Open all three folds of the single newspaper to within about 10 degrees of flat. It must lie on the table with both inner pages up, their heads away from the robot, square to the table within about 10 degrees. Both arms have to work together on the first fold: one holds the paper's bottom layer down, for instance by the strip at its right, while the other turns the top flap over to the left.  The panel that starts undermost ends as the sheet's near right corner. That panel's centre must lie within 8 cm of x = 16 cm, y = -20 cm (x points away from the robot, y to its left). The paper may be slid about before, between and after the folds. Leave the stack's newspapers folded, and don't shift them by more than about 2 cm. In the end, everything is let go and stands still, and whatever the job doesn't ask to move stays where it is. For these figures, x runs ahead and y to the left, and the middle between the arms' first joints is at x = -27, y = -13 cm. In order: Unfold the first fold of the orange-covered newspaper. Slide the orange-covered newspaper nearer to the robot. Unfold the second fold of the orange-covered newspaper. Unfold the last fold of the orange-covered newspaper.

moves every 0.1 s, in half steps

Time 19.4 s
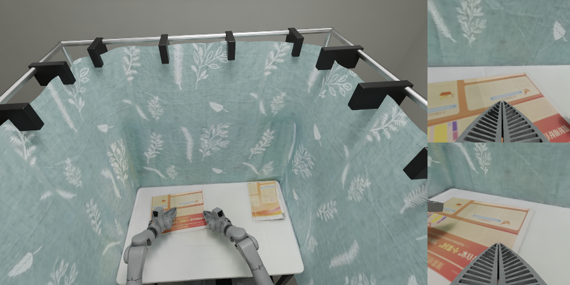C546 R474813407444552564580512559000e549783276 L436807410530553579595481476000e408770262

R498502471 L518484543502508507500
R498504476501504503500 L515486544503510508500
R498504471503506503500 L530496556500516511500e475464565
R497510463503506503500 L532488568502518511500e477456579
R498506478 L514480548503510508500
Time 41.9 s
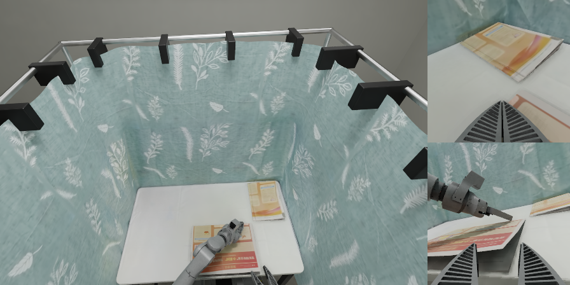C546 R546815331458511590589524539067e569748196 L533823392550560562574506434000e431777285

R492496499487502534487 L504510489
R490494498487500534491 L502512488
R490494498485500535487 L502512488
R488490498485500535491 L504512489
R492494499490500520495 L504512489
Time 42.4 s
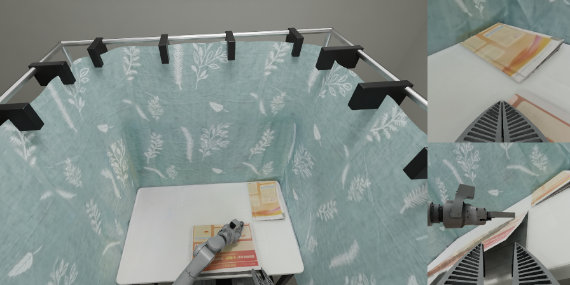C546 R544813331456508589576556533046e572746195 L533822393550560562575506434000e431777285

R498498499496500505500 L502512488
L502512488
L505512487
R501504498 L503512486
R501504498 L502512488
R501504498 L504512489
R501504498 L504512489
R503490499492502514495 L502512488
R503478499485504529495 L502512488
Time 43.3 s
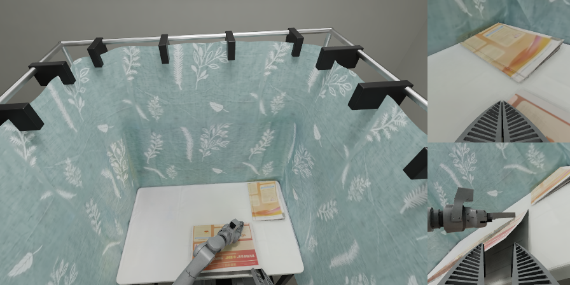C546 R543811332456508590572563529042e573745194 L533822393550560562574506434000e431777285

R500474500485504529500 L497484492494500498500
R502478501486504525500 L489456496494498493500
R500482500486504520500 L490438503497496490500
R497482501487506518500 L471448508499492487500
R499478504486508520500 L450464509497488484500
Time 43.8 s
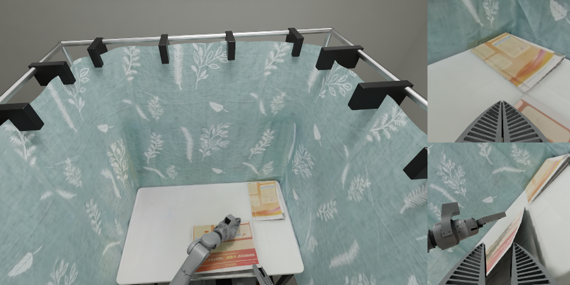C546 R544804334460509591558580518041e575739192 L527812394551558563578499438000e430777283

R498480506486508520500 L445478505497488486500
R495478507487510518505 L443486504497490486500
R496476509486510520505 L438488506495490485500e470498467
R498474510486510520500 L438490506495490485500e469496469
R498472510488510519500 L434488509498490489500
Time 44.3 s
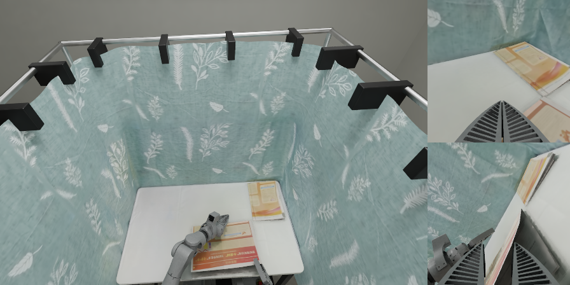C546 R545798337467513593544590503044e573734189 L510808397551554567583486447000e424777274

R498470512490512520500 L437488508497490486500
R498472512490512520500 L440486507497490486500
R500468513490514520500 L441484508497492484500
R501466515490514520500 L443478509497494484500
R500466517493514519500 L441480510497494486500e471488487
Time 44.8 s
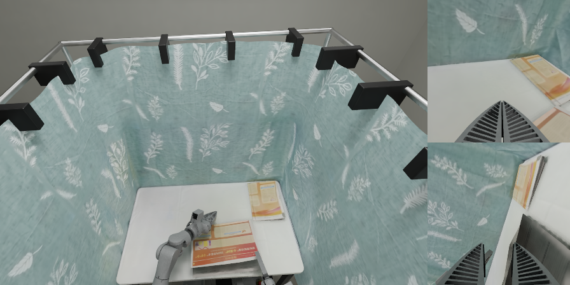C546 R545789342476515596528596492044e567729187 L494802400553549570585474454000e420777268

R499460521493514519500 L441478510497496486500e467484492
R503454527493516519500 L432476515497496486500
R500450528495514519500 L439474513497496484500
R500450534498510512500 L440476518496496483500
R498448540498504506500 L438478522494496481500
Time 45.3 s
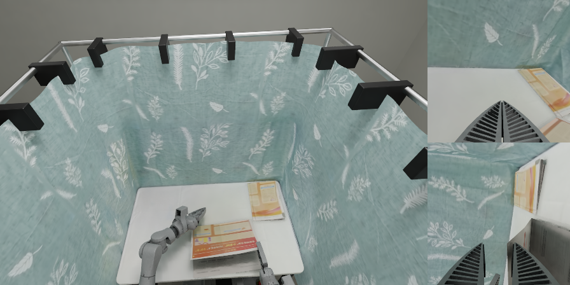C546 R546778349485517597514598484044e560728187 L478797403557543570582460459000e414774266

R497446542 L440478522494494481500
R495446547 L449488528493492480500
R493448553 L457496535489490479500e483484523
R492450550 L466496534490492481500e482482525
R492454555 L462502539491490484500
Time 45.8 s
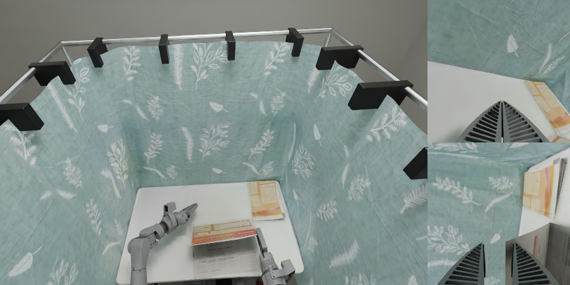C546 R545768361486518597513598483044e558740193 L466796410558540571576443469000e411771271

R492456561 L469504542489490479500
R495456558 L479506539488492481500
R496458561 L489496524495496490500e487486517
R494460566 L498490510e480486501
R494462562 L492496503
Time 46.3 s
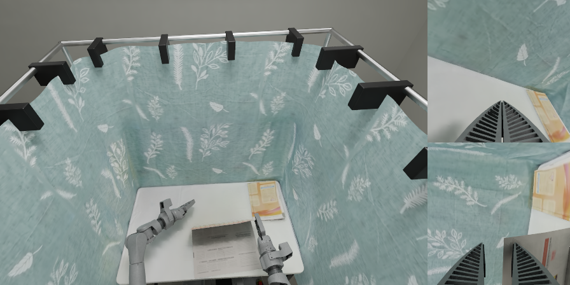C546 R545760376485518597513598483044e553761209 L462797416559538571571434476000e410769276

R495472564
R495482571
R494484566e502560586
R494486566e506552586 Le481486495
R496492567 Le479484494
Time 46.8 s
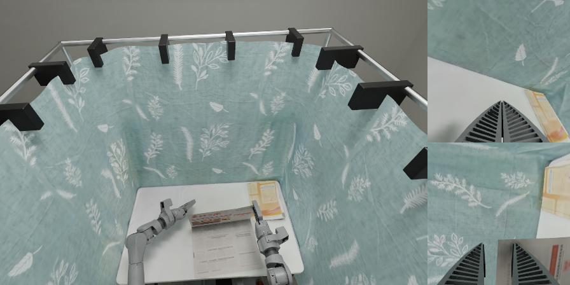C546 R543758392485518597513598484044e552775229 L463796416559538571571434476000e408768275

R498492563 L491504501
R499494538
R497494531
R497500531
R497500531 Le482486496
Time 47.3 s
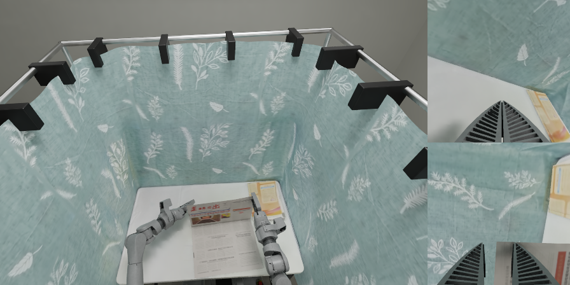C546 R543757402485517597512598485044e551780242 L463797416559538571571434476000e407767275

R497500525 Le482486496
R499500521e510508523 L491502501
R498500516e513508518
R501500513
R498500512
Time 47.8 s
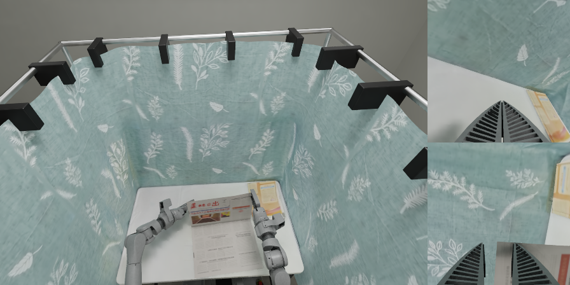C546 R543757407485517597513598485044e551782247 L462797416559538571571434476000e406766275

R500502513
R500502511
R503502510 Le488490498
R502502505 Le488490498
R501500503 L495502502
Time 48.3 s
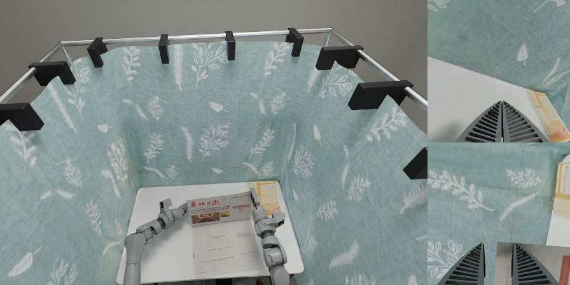C546 R543757409485517597513598485044e551782249 L462797416559538571571434476000e404765274

hold
hold
hold
hold
hold
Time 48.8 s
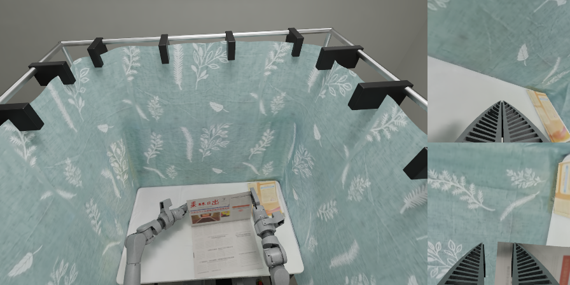C546 R543757409485517597513598485044e551782250 L462797416559538571571434476000e404764275

hold
hold
L488500498
L476502495500504500500
R498502512 L478510502500508500500
R496504526 L481518512501508503500
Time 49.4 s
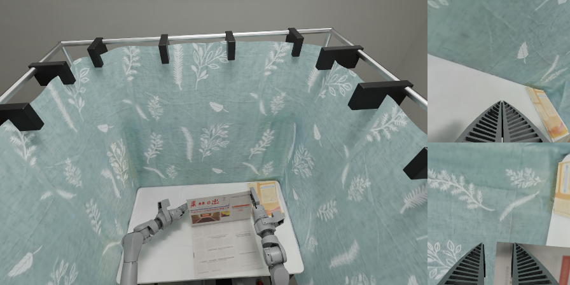C546 R542757411485517597513598485044e551783251 L460799416562538569570433473000e401761276

R496502528 L485508511
R497500525 L489500507
R497500520
R498498512
R499498508
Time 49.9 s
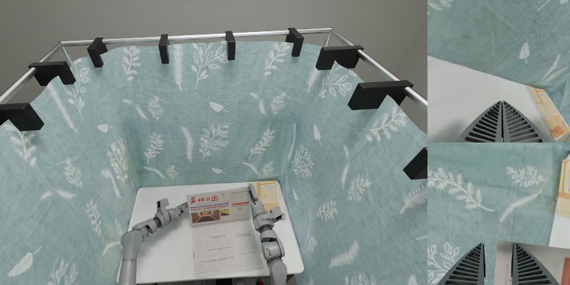C546 R542758415485517597513598485044e551783256 L459799417562538568570434472000e400760277

R498500510
R498500512
R498498512
R500498511
R500498511
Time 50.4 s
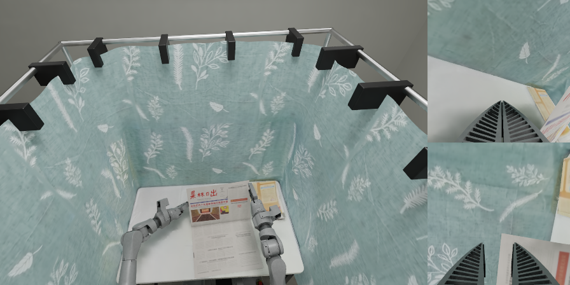C546 R541759418485518597513598484044e550783258 L459799417562538568570434472000e400760277

R500496506
R501494503
R500496500
hold
hold
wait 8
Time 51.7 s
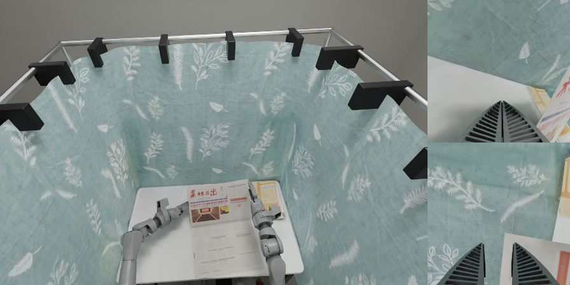C546 R541758419485517597513598485044e550783257 L459799417562538568570434472000e401760278

R501508470 L501512513498498499500
R502516443 L501524526496498499500
R503524430496500500500 L501524532496498499500
R503530429 L497520535498496499500
R503532429 L500520534499496497500
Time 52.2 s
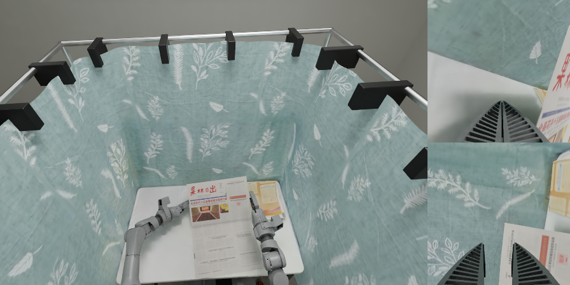C546 R542761405485517597512598485044e552780242 L458806423561540569571433476000e402759284

R503534429494498498500 L501520532497496497500
R505536429494498498496 L499520532497496497500
R503536430 L501518530498496495500
R503540430496498499500 L502518529498496495500
R505544431494496500500 L500520528
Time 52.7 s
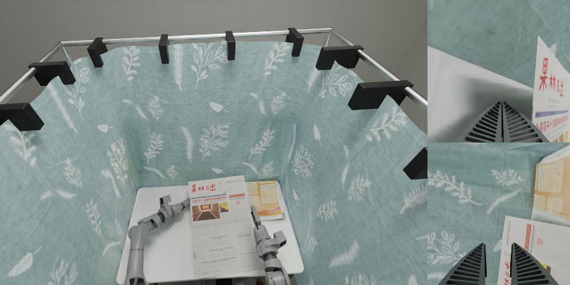C546 R543768388484519597513598483040e556771221 L458812430560540569570431480000e405758291

R508546433494496500500 L499520530500496496500
R508546434 L499518532498494493500
R508550434 L500520528498496493500
R511554436496496500500 L499518530498496493500
R513558438494496500500 L497518531498496493500
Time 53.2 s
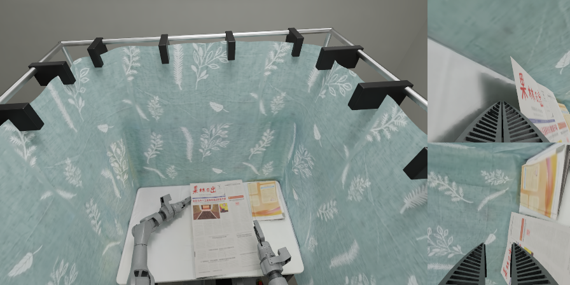C546 R545778372481520596513598482040e561757204 L456819437559539571567427484000e408756298

R504558438494494500500 L496510518
R506558438496494500500 L489502507
R505558440495494502500 L488504498
R504560439495494502495 L484504496
R504558439495494502495e507458475 L482504496
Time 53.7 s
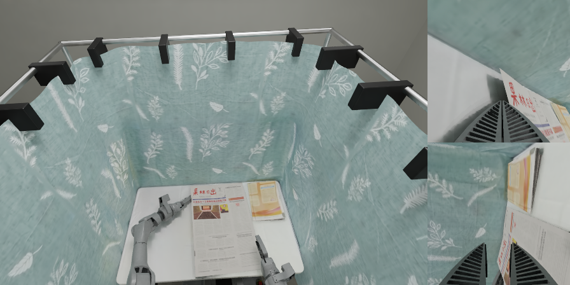C546 R547790358477522595512597481036e565745194 L454820437559538571566426484000e409754301

R505558440495494502500 L483504494
R507556441495496502500 L479502492e495504490
R507556441494494504500 L478502490
R505544453497494503500 L490506488
R502542454499496504500 L484506485
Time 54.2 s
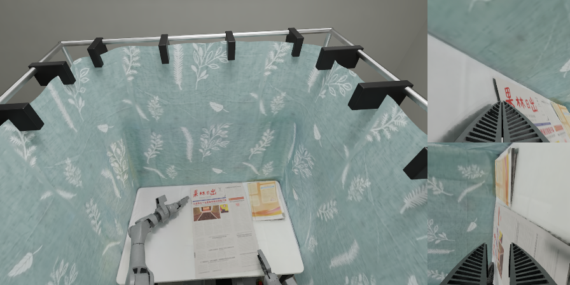C546 R549801345473522594510597480035e568738191 L449820436559537571566427484000e408754300

R505546448498496506500 L472504483
R507548447497494507500 L482504487
R506540455497494507500 L494504493
R505534463497496507500 L500504496
R501520479 L499502497
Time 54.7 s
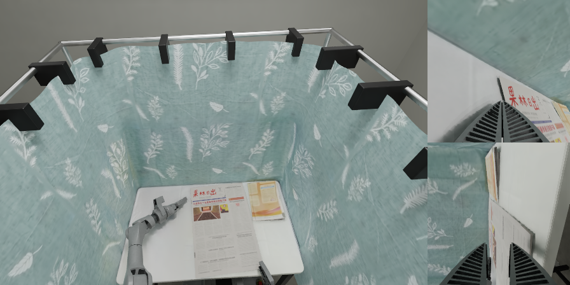C546 R550809336469521593505598479035e571736190 L446820434559538571566427484000e406753299

R502518484499498504500
R503516482
R504518482499498504500
R503514486499498504500
R502512488499498504500
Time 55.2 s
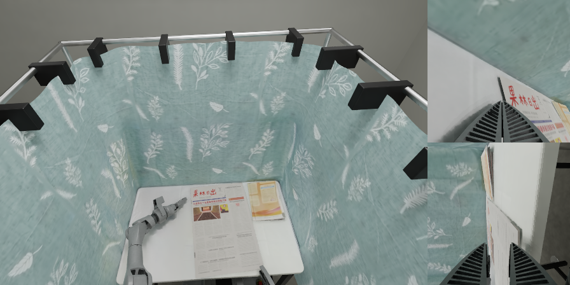C546 R551813331468521592503598479035e573736190 L446820434559538571566426484000e406753299

R502508490
R503508493500498504500
R503510493
R502510494
R501504496
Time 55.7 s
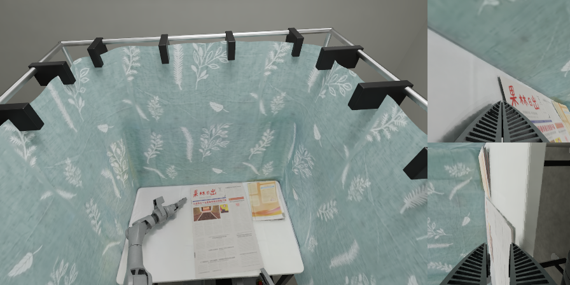C546 R552815329467520592501598479035e574737190 L446820434559538571566426484000e406753299

hold
hold
hold
hold
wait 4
R505504508494498493500
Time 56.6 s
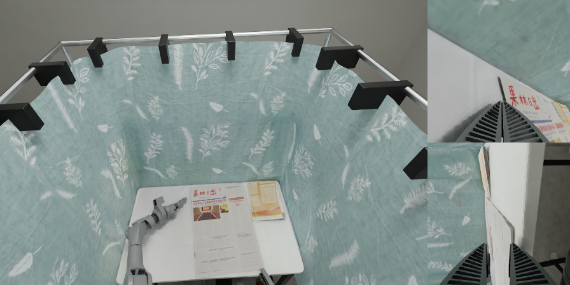C546 R552815330466521592502598478035e574737190 L446820434559538571566426484000e406753299

R508508512488498487500
R505504508491500490500
R506504507493500491500
R506508507491500490500
R505506508491500490500
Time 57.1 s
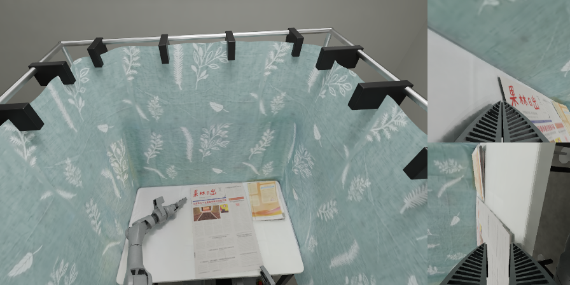C546 R552817332467531589510595470035e574735190 L446820434559538571566426484000e406753299

R505504504496500494500
R503504503498502495500
R502508505496502494500
R500504506
hold
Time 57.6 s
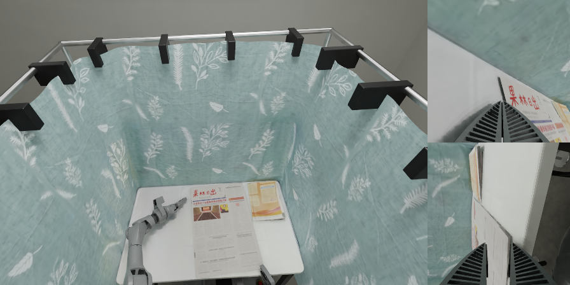C546 R553818333468535588513594468035e574735190 L446820434559538571566426484000e406753299

hold
hold
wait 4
R499502502
R500502506
R499502508
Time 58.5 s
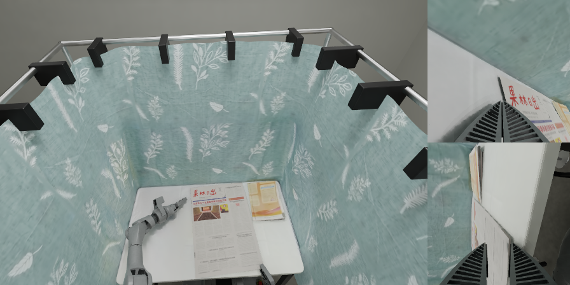C546 R552818334469535588513594468035e574736190 L446820434559538571566426484000e406753299

R499502508
R499500508
R499500508
R500500506
hold
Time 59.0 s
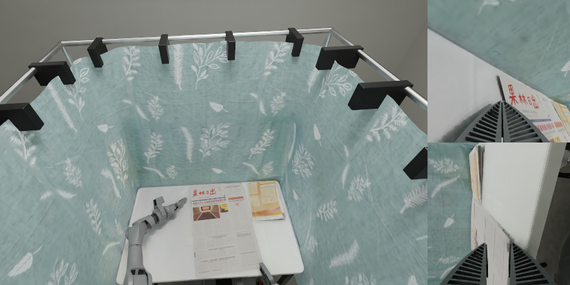C546 R552818336469535588513594468035e574737191 L446820434559538571566426484000e406753299

hold
hold
hold
R500496500
R500494500
R500492500
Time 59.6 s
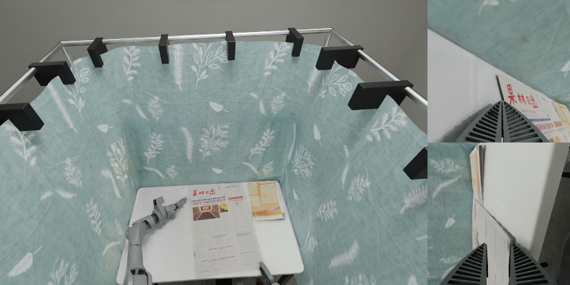C546 R552817337469535589513594468035e574737191 L446820434559538571566426484000e406753299

R501492498
R501492498
R503492499
R503494497
R503494497
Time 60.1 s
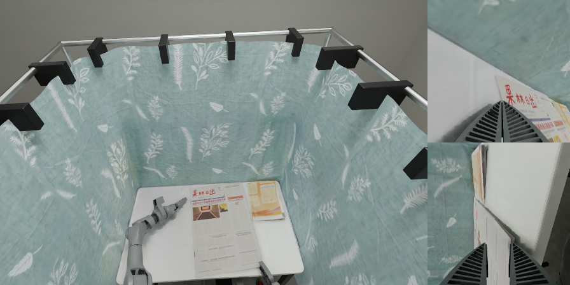C546 R552815337469535588513594468035e574736190 L446820434559538571566426484000e406753299

R503496497
R503498499
R503500499
R505500498
R505500498
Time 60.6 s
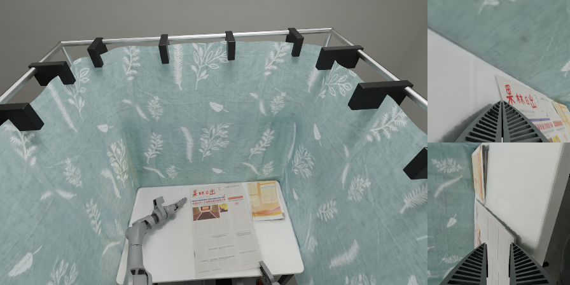C546 R552815337469535588513594468035e574736190 L446820434559538571566426484000e406753298

hold
hold
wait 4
R501500492500504500500 L501484492507502515500
R503502482500508500500 L502468484515506529500
R504504478498510499500 L514480469515510534500
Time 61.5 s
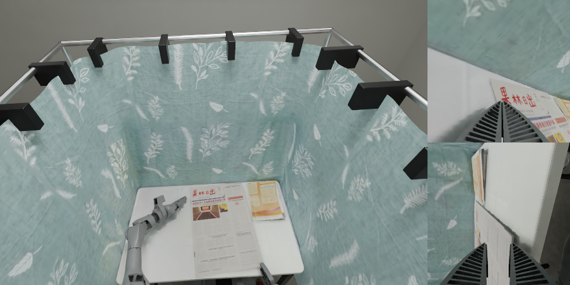C546 R553815334472535589512594467035e571733189 L447816432556540572574437478000e404756292

R507506477498512499500 L515500465513510535500
R507504477500512500500 L526506465513510535500
R509506476500512500500 L537506465512512537500
R509508476498512499500 L540510468513514535500
R507508475498512499500 L535508475515514534500
